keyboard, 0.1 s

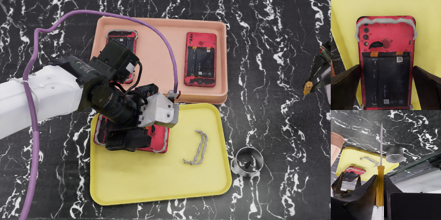R 297 553 326, -19 97 -14, 56 -1 -83, 10. L -63 670 275, 52 86 -5, -11 0 -99, 81. Camera 710, 0 90 44, 100 0 0

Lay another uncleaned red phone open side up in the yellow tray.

R> x10 L> r1 x20
